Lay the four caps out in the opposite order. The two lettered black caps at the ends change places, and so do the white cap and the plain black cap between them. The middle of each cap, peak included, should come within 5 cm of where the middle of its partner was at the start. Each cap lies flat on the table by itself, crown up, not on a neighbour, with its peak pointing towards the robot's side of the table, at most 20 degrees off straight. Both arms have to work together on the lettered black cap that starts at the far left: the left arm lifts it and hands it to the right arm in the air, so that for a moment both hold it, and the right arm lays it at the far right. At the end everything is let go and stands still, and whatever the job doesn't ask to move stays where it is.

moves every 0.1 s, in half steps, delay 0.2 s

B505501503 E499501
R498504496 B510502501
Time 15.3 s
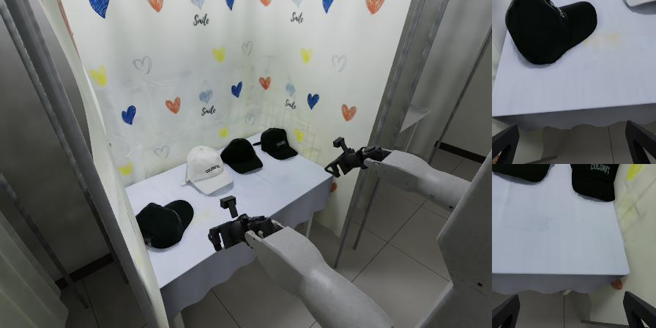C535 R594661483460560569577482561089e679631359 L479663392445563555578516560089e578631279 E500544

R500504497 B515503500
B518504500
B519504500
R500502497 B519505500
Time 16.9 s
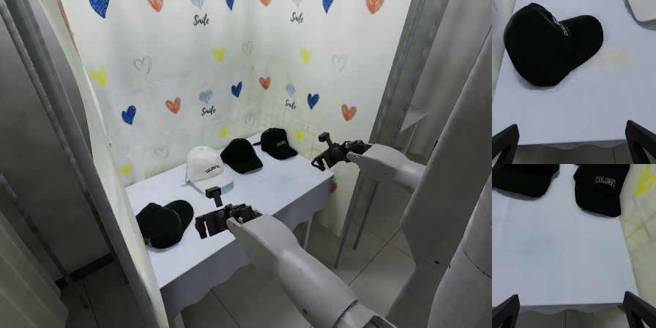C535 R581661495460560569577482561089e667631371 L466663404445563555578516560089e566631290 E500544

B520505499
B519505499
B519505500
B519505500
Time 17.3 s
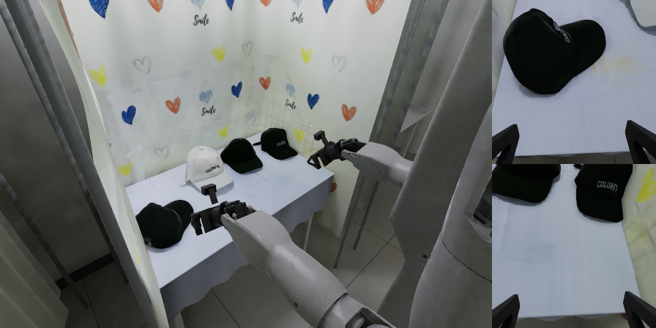C535 R577661498460560569577482561089e663631374 L462663407445563555578516560089e562631294 E500544

B519505500
B520505500
B520504499
B520504499
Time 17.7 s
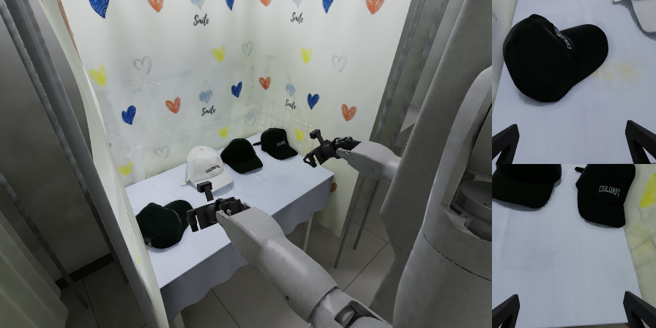C535 R573661502460560569577482561089e659631377 L458663410445563555578516560089e558631297 E500544

B520504500
B519505500
B519505500
B519505500
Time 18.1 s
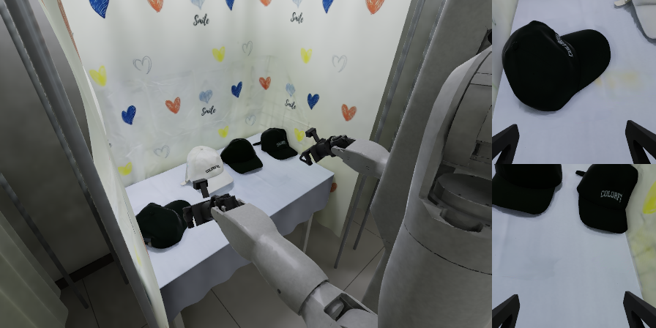C535 R570661505460560569577482561089e656631381 L455663414445563555578516560089e554631300 E500544

B519505500
B520505499
B520505499
B520505500
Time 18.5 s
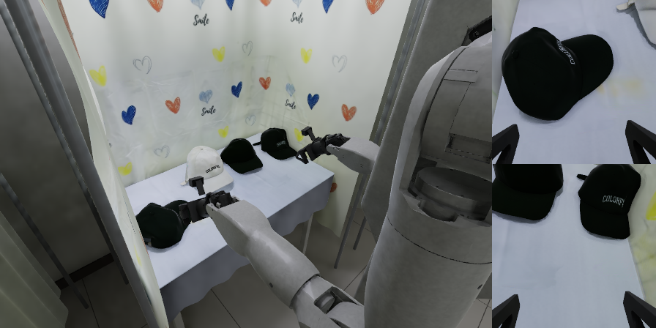C535 R566661508460560569577482561089e652631384 L451663417445563555578516560089e551631304 E500544

B520505500
B519505499
B519505499
B519504500
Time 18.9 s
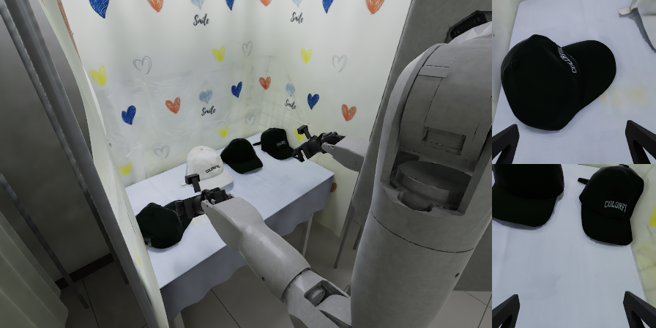C535 R562661512460560569578482561089e648631387 L447663421445563555578516560089e547631307 E500544

B519504500
B520504500
B520505499
B520505499
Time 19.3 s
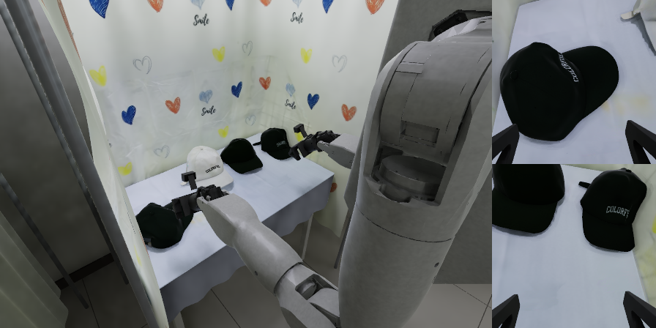C535 R559661515460560569578482561089e644631391 L444663424445563555578516560089e543631310 E500544

B520505500
B519505500
B519505499
B519505499
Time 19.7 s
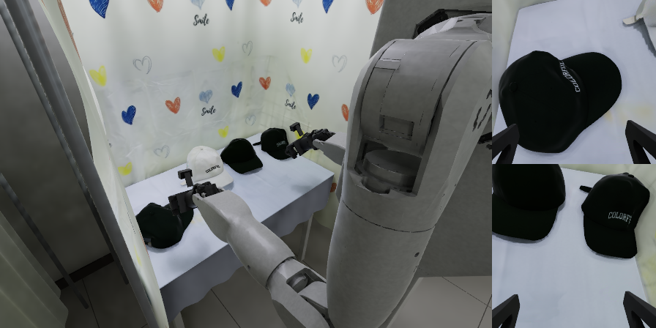C535 R555661519460560569578482561089e641631394 L440663428445563555578516560089e539631314 E500544

B519505500
B520505500
B520505499
B520505499
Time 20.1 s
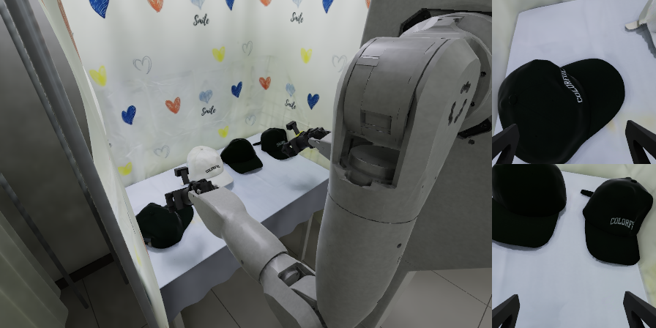C535 R551661522460560569578482560089e637631397 L436663431445563555578516560089e536631317 E500544

B520504499
B519504500
B519504500
B519505499
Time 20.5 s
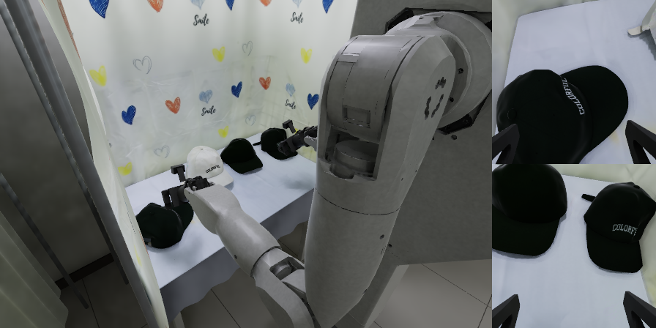C535 R548661525460560569578482560089e633631401 L432663435445563555578516560089e532631321 E500544

B519505499
B520505500
B520505500
B520505499
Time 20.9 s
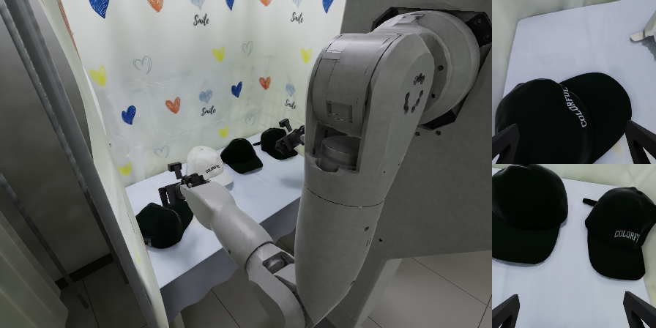C535 R544661529460560569578482560089e630631404 L429663438445563555579516560089e528631324 E500544

B520505499
B519505500
B519505500
B519505500
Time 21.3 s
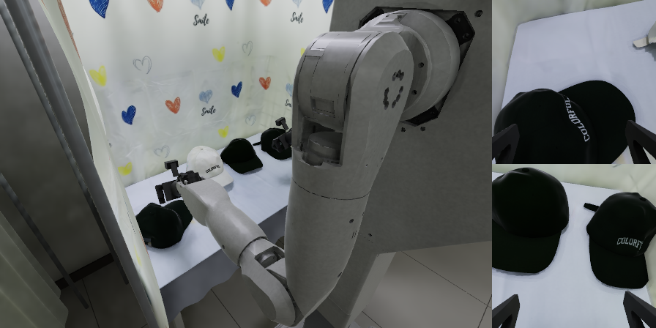C535 R541661532460560569578482560089e626631407 L425663442445563555579516560089e524631328 E500544

B519504499
B520504499
B520504500
B520505500
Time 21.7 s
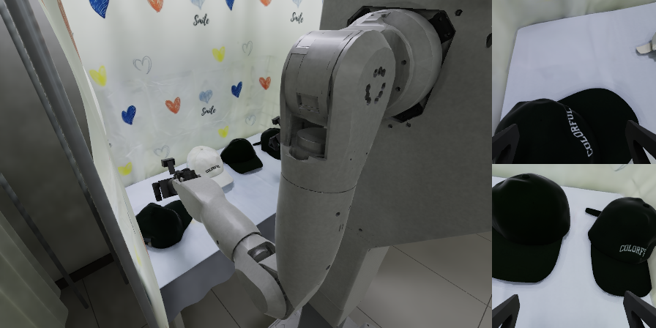C535 R537661536460560569578482560089e622631411 L421663445445563555579516560089e520631331 E500544

B515504500
B510503500
B505502500
hold
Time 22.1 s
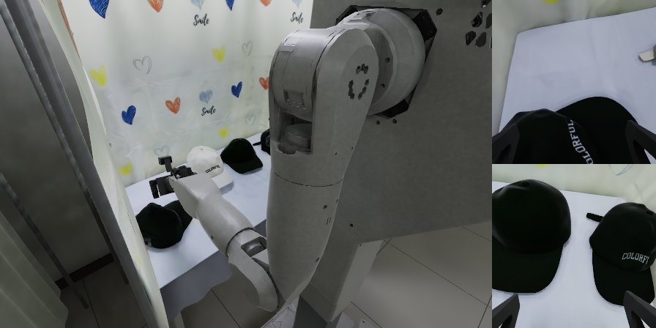C535 R534661539460560569578482560089e619631414 L418663449445563555579516560089e517631334 E500544

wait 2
R498502499e500500500
R494502498499500504500e502500501
R488502499496500512500e503500502
R484502498494498518500e505500504
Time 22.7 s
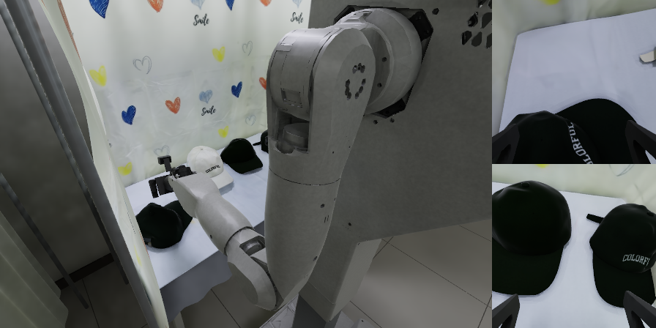C535 R533661539460560569578483560089e618631414 L417663449445563555579516560089e516631335 E500544

R482504496494498521500e508500503
R480502497493500525500e509498505
R478502498491502531500e511498506
R480500500490504535500e512498507
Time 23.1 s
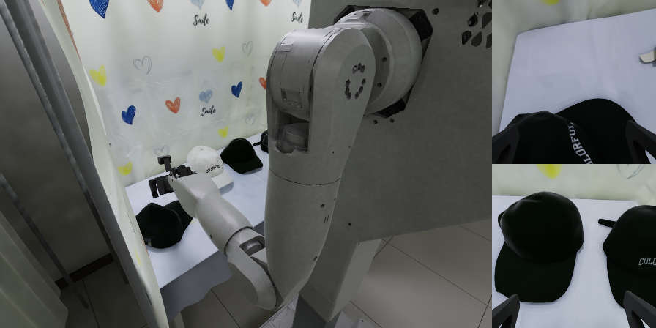C535 R529661539452557566579496561089e619631415 L417663449445563555579516560089e516631335 E500544

R483496502489506537500e515498507
R488494506488508539500e514498508
R493494509488510541500e515498507
R500494513487514543500e517498508
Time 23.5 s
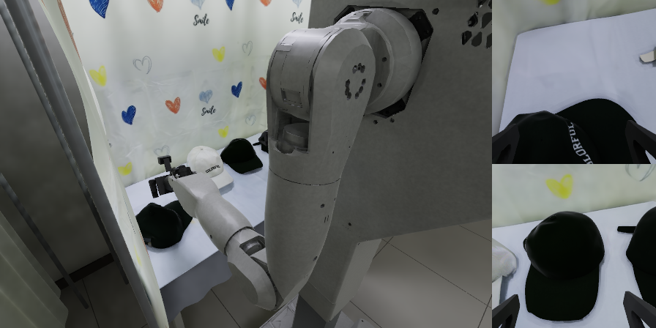C535 R524659539440547564578521558089e621631416 L417663449445563555579516560089e516631335 E500544

R508496516484516543500e518498509
R516496522484520543500e518496509
R526496528482524542500e517496508
R534500531480526542500e517496508
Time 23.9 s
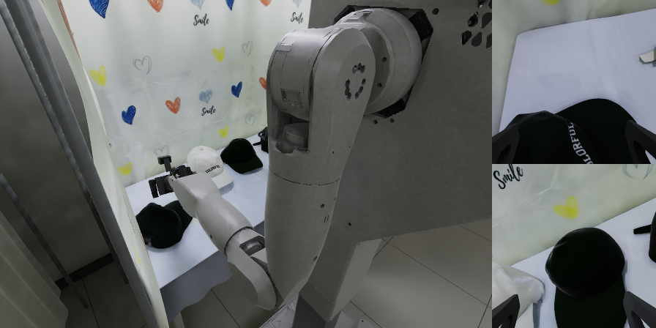C535 R524656542433533567572551547089e623630418 L417663449445563555579516560089e516631335 E500544

R543506533480530542500e517496508
R550514537479532540500e518496509
R559522535477534536500e518496509
R561526535477534533500e517496508
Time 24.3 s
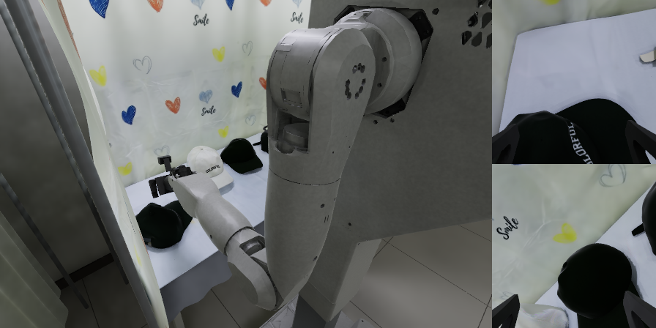C535 R530655549438522576558578525089e626630420 L417663449445563555579516560089e516631335 E500544

R565530533478534531500e517496508
R566536529477534530500e517496508
R567542524478534526500e515496507
R564544519477532523500e515496507
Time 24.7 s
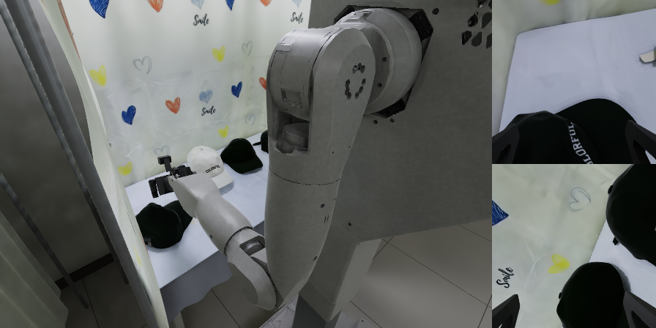C535 R542660556453521586539592499089e629629421 L417663449445563555579516560089e516631335 E500544

R560544514477528520500e514496505
R555542510479526517500e512496504
R551538507482524514500e511498506
R545536504484520511500e509498505
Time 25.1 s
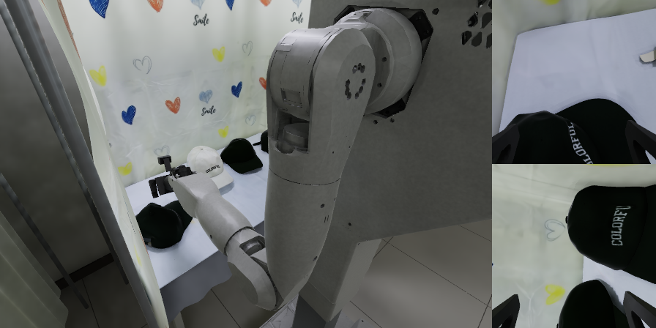C535 R554668559468528590521595478089e631628422 L417663449445563555579516560089e516631335 E500544

R536530503487516507500e508498503
R526524500489512507500e505498504
R516514499494508505500e503500502
R509506502e503500502
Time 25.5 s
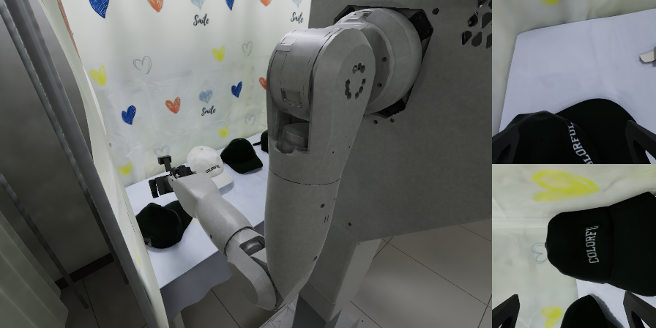C535 R561674560477535591510594466089e633628423 L417663449445563555579516560089e516631335 E500544

R504504501
R503504500
hold
hold
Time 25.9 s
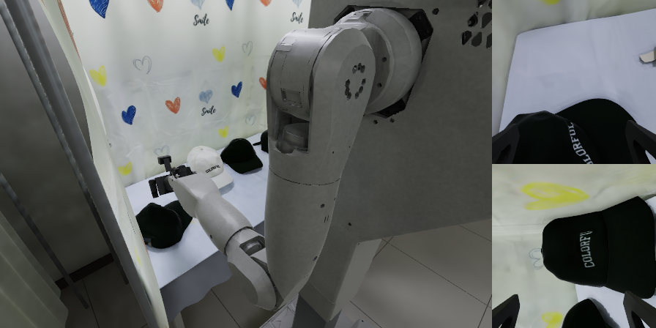C535 R563675560479537591508593464089e633628423 L417663449445563555579516560089e516631335 E500544

hold
L502500504e500500500
L512500514507502498500e500500500
L525498532515504494500e502500501
L539496548520508490500e500500503
L549492561524508488500e499500504
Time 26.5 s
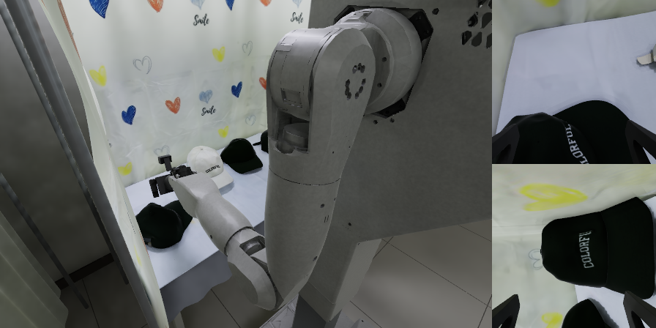C535 R563675560479537591507593464089e633628423 L419662451446562558579513560089e517631335 E500544

L557490567529508485500e498500506
L565484576535508481500e498500506
L568480576539506480500e498500506
L569478574541504476500e498500506
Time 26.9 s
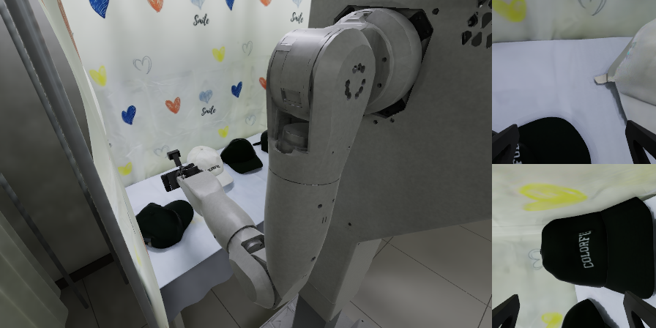C535 R563675560479537591507593464089e633628423 L430660464456554572583493556089e517631335 E500544

L572476571542502472500e497500508
L569476564542498469500e497500508
L566474559540496468500e497500508
L560478550538492464500e497500508
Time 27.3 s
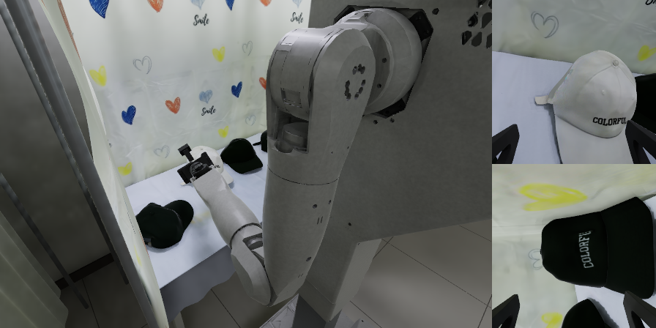C535 R563675560479537591507593464089e633628423 L445655479466536587580462547089e517631337 E500544

L554484542536488460500e497500508
L547492534532484459500e495500506
L543504526528482458500e495500506
L536514518523480457500e496500505
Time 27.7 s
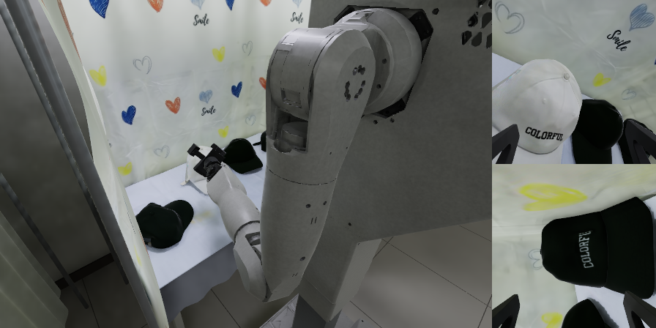C535 R563675560479537591507593464089e633628423 L458651489468520593562430536089e517632338 E500544

L531524512519478456500e498500506
L529532505515478458500e496500505
L530540501509478459500e498500503
L528548494504478462500e498500503
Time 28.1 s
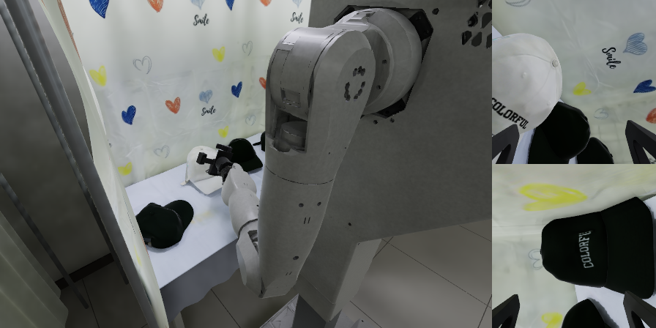C535 R563675560479537591507593464089e633628423 L466653492460515590531410529089e517632339 E500544

L525550491501478466500e498500503
L526550490499480469500e496500502
L524548488497484472500e496500502
L520542488497486475500e496500502
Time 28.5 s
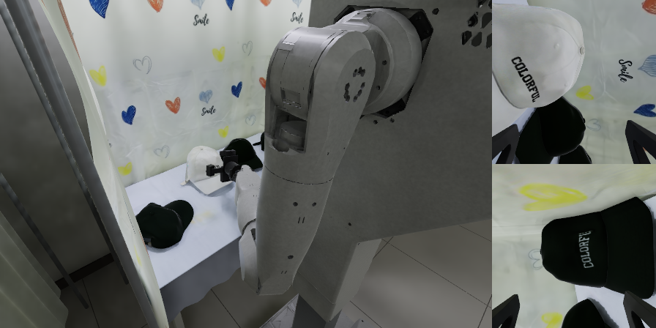C535 R563675560479537591507593464089e633628423 L472662491451524584501404528089e517632339 E500544

L517536488496488479500e497500500
L513528490495492486500e497500500
L506518495498496493500e497500500
L500508497e497500500
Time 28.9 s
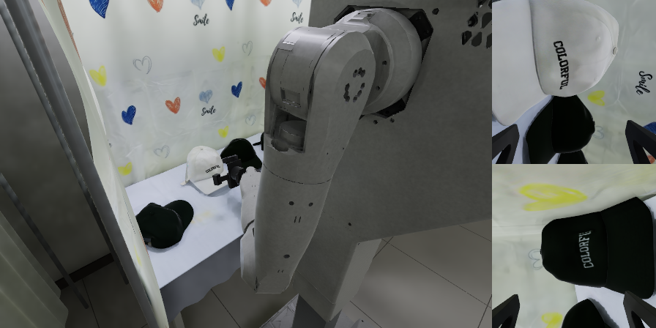C535 R563675560479537591507593464089e633628423 L477670489449535579482406529089e517632340 E500544

hold
hold
hold
hold
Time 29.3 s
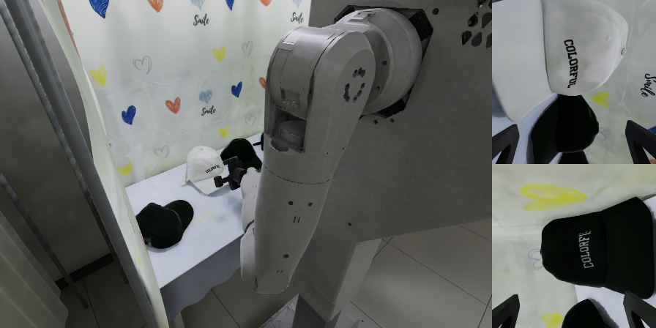C535 R563675560479537591507593464089e633628423 L477672488449536578479407530089e517632340 E500544

R500514500e500514500 L500514500e499514502
R500528500e500528500 L500528500e499528502
R500540500e500540500 L500540500e500540500
R500544500e500544500 L501546498e500544500
R500544500e500546500 L500546500e500546500
R498546499e500546500 L500546500e500546500
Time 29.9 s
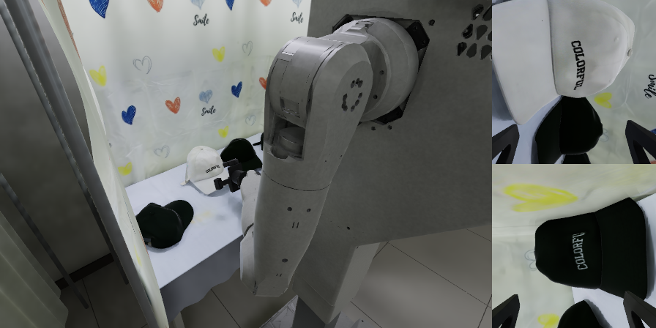C535 R563679560479537591507593464089e633632423 L477676489449536578479407530089e516635340 E500544

R500534500e500534500 L500534500e500534500
R500520500e500520500 L500522500e500520500
R500510500e500512500 L500512500e500512500
R497506500e500510500 L502506501e500510500
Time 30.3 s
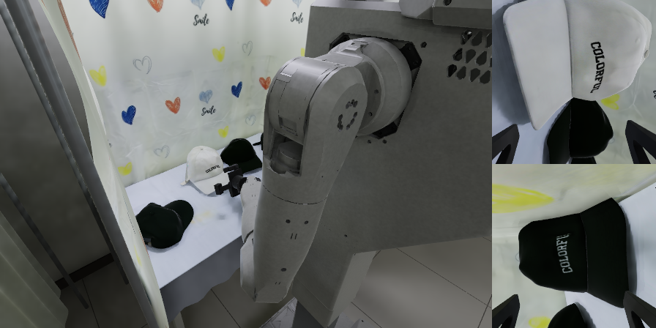C535 R563686560479537590508593463089e633638423 L477682488449537578479407530089e516641340 E500544

R497506500e500512500 L502506501e500512500
R497506500e500514500 L502506501e500514500
R497508500e500514500 L500510500e500514500
R500508500e500510500 L500510500e500510500
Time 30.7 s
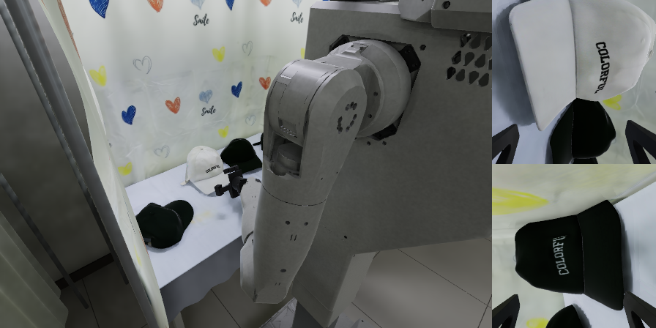C535 R564687560480537590508593464089e633638423 L477684488449537578479407530089e516642340 E500544

R499506502e500510500 L500508500e500510500
R497506500e500512500 L500506500e500512500
R497506500e500514500 L500506500e500514500
R497508500e500514500 L499508502e500514500
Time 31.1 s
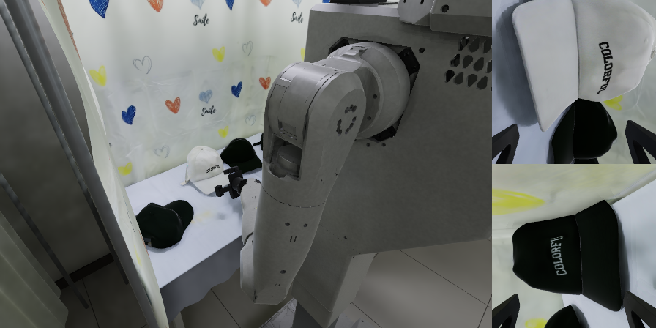C535 R564688560480537590508593463089e633639423 L477685488449537578479407530089e516643340 E500544

R499508502e500510500 L498510499e500512500
R497504500e500510500 L500506500e500510500
Re501510498 Le500510500
Re503510500 Le500510500
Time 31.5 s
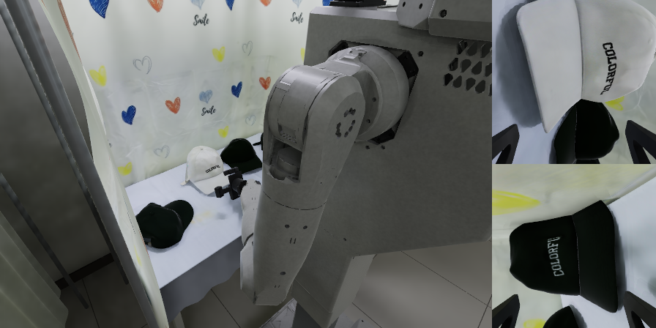C535 R564689560480537590508593463089e633640423 L477686488449537578479407530089e516644340 E500544

Re502510501 Le500510500
Re500510500 Le500510500
Re501510498 Le500510500
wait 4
R499508502500500500460 L499508502500500500460
R498514503500500500460 L496514505500500500460
R498518503498500499474 L496518505500500500474
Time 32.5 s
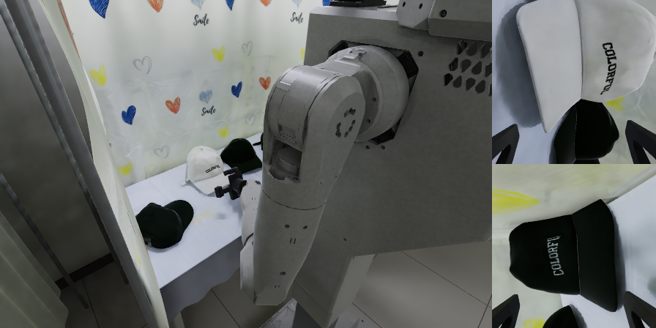C535 R563689560479537591508593464082e633640423 L477686488448536578479407530082e516644340 E500544

R495516504500500500494 L497516508500500500494
R493514502 L498514509
R492518501 L497514508
R493520499498502499500 L497514508
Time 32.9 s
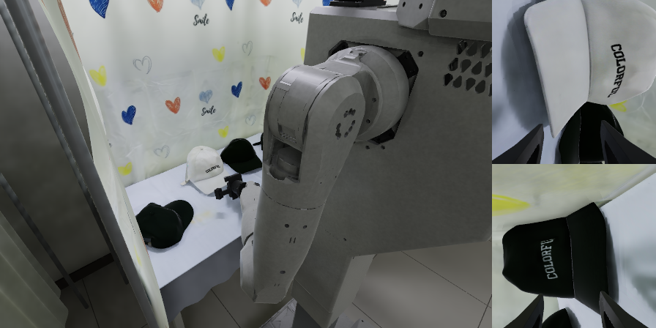C535 R564692561480537591508593464048e632641424 L476689489448537577480407530047e516644341 E500544

R493518502 L498514506
R493514502 L498516506498502499500
R495514504 L497514508
R495516504 L495514506
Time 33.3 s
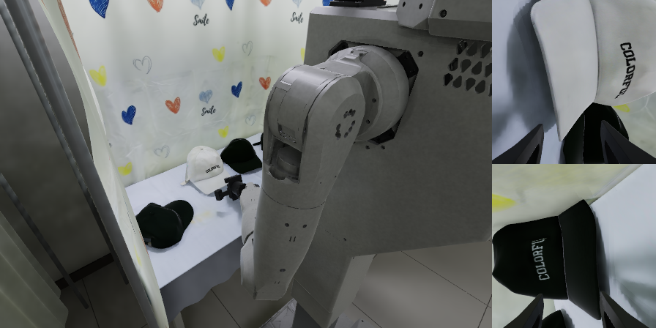C535 R563695561481538590508592463048e630641424 L476692490449537578480407531048e516644343 E500544

R493518502 L497514508
R492512501 L498510506
R493510499 L500512503
R497512500 L500510503
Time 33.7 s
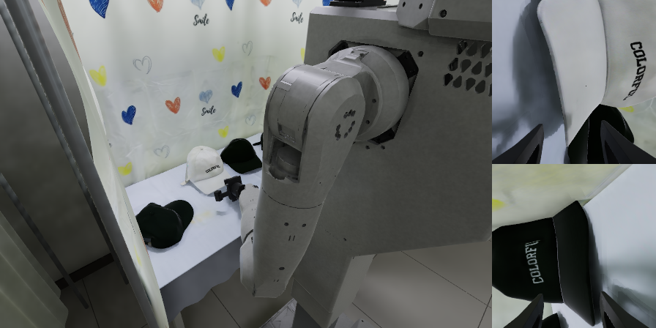C535 R563698561481538591508592463048e628641425 L476694491450537578480407531048e516644345 E500544

R497514500 L502514501
R497516500 L499516502
R496514499 L499514502
R496516499 L499514502
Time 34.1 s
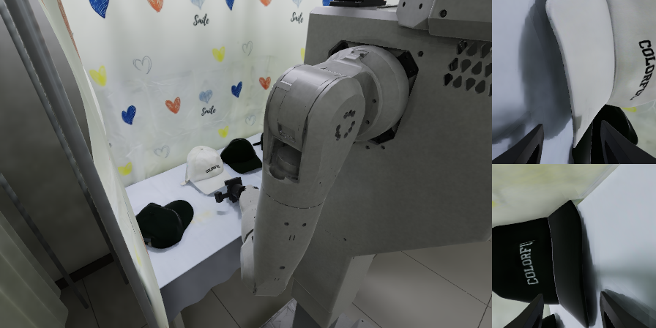C535 R563700561481538591508593463048e627641425 L476696491450537578480407531048e517644345 E500544

R497520498 L497512500
R500500500500500500500 L500500500
R500500500 L500500500
hold
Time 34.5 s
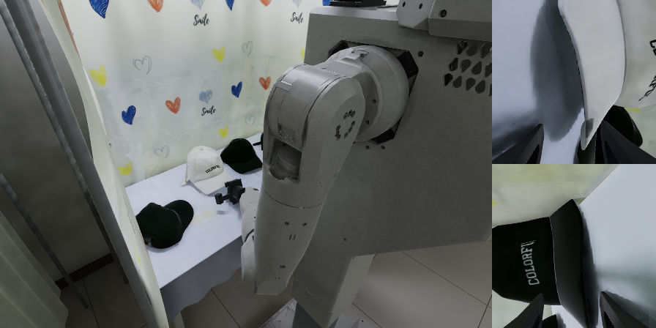C535 R562700562481536591507593465048e626641426 L477699491450537578480407532048e517644346 E500544

L498504499
R498500506 L496500505
R499498512 L493498509
R496500522 L483496525
R491500534 L473496538
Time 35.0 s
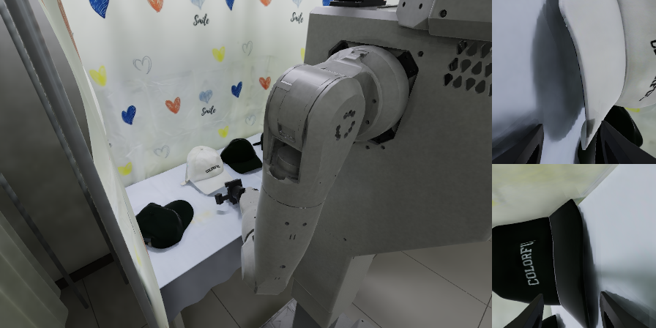C535 R562700562481536591507593464048e625641426 L477699492450537578480407531048e517644347 E500544

R492500539 L470496542
R494500541 L471494543
R496496525504500501500 L483494528502500501500
R499492512 L494494511503500502500
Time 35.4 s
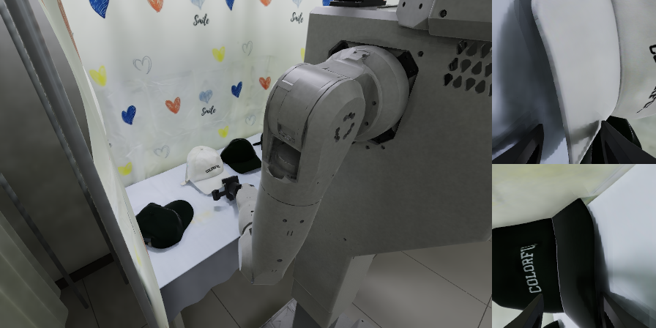C535 R560700568481537591507593464048e623641430 L472698498450537578480407531048e515643352 E500544

R499488502512500501460 L500490500511500506460
R501486496518500504460 L505488494514500508460
R501470486520500503465 L503466492518500516465
R500460474516498502485 L501458488515500517478
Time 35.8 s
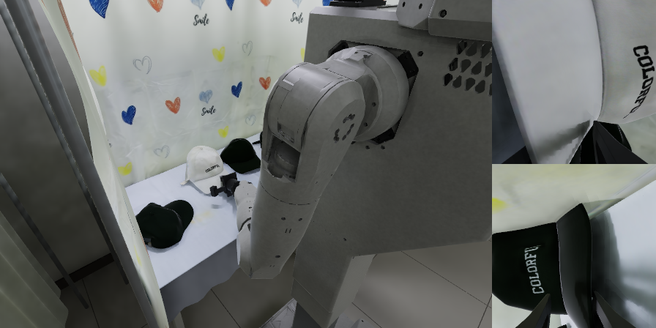C535 R560696571481530593506595470025e622641432 L470693502448528581485404524029e514643355 E500544

R506454479514498501494 L500454480518500522483
R511444493519498502495 L495462474516500522489
R513440503520500500500 L491464473517500524493
R515436507523500500500 L489446479522500527494
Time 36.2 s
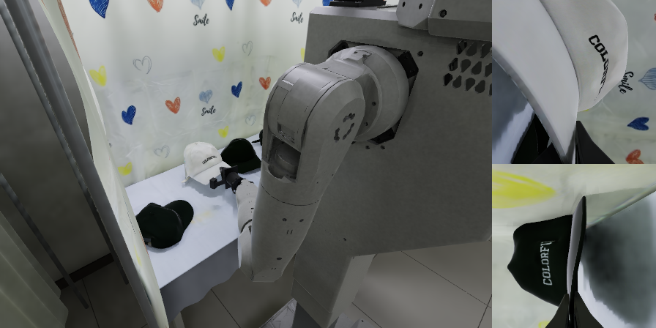C535 R559688567479518596503598482004e624641428 L469678502446505584501400507007e515643353 E500544

R509454507516500499500 L493460489514500518495
R504482505507498498497 L497484498505500506495
R500494503 L499494502
R500492503 L499496502
